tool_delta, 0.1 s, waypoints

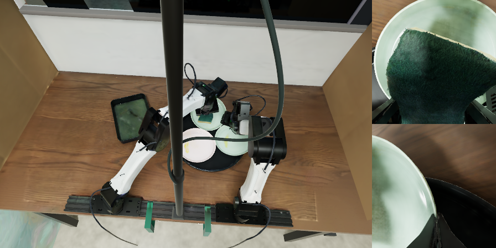R 224 879 637, -20 69 70, 92 38 -10, 3. L 116 819 634, 9 91 40, 98 -16 14, 55. Camera 923, 2 83 56, 100 -2 0

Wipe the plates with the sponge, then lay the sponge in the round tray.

R500500500499499501497 L502500518500500500460
